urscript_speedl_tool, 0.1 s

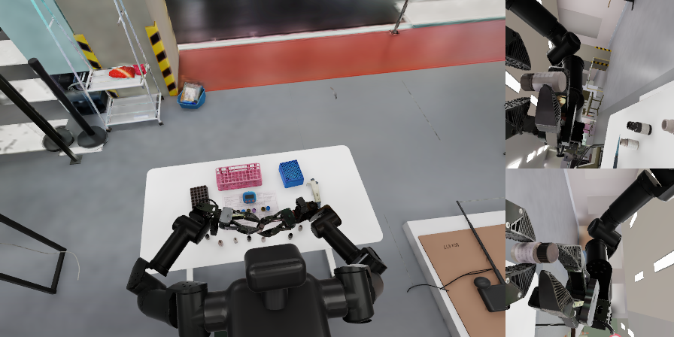R -4 1169 432, -92 -6 -39, -39 4 92, 23. L -8 1137 442, 97 12 -19, 16 23 96, 33. Camera 1366, -2 84 54, 100 3 0

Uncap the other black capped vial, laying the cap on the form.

speedl(in_tool([0.000, 0.000, 0.000, 0.00, 0.00, 0.00]), a=5) # right
rq_move(236) # right
speedl(in_tool([0.006, 0.003, 0.029, 0.00, 0.00, 0.00]), a=5) # left
rq_move(172) # left
